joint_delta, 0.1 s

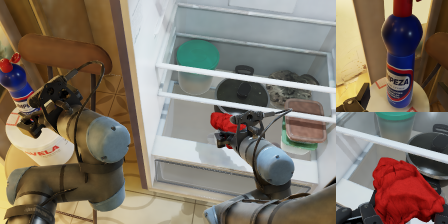R joints -57 -95 -153 26 83 6, 462 -128 471, 67 29 -68, 39 -92 -1, 62. L joints -74 -52 -147 -15 131 -24, 309 360 703, 43 80 -42, 88 -47 1, 88. Camera -91 -39 1372, 54 10 -84, 19 -98 0

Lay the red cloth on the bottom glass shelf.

R467331528629614385460 L500500500500500500499
